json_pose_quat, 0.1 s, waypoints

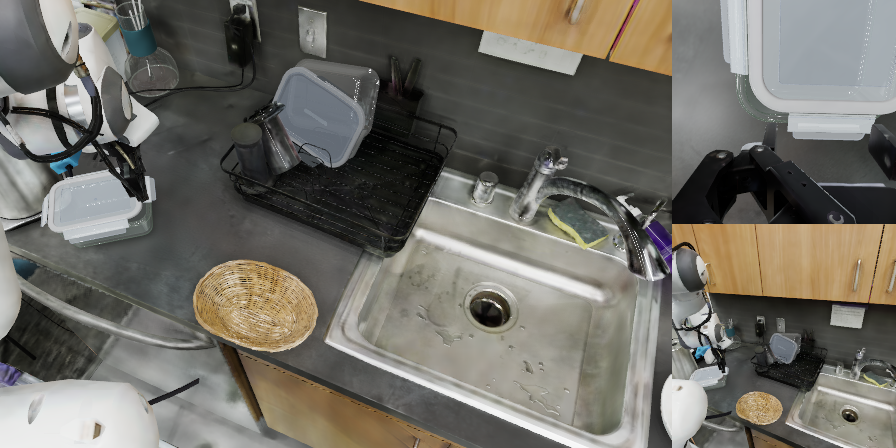R 498 326 220, 0 0 -100, 79 61 0, 70. Camera 28 -276 1016, 54 22 -82, 37 -93 0
{"arm": {"position": [0.498, 0.326, 0.220], "rotation": [0.001, 0.440, 0.898, 0.002], "gripper": 0.070}}

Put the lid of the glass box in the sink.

{"arm": {"position": [0.515, 0.310, 0.227], "rotation": [-0.002, 0.434, 0.901, 0.001], "gripper": 0.089}}
